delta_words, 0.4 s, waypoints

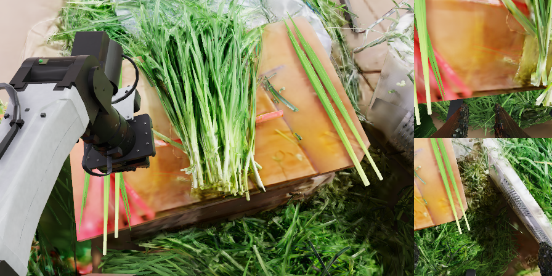R 279 379 262, 1 89 46, 100 0 -2, 94. L -171 573 243, 9 99 4, 98 -10 16, 23. Camera 688, -9 89 44, 99 10 0

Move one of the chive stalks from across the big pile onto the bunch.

R right 0 L left 57 down 18 near 26 tipnear 2 cw 4 tipleft 3 close 1
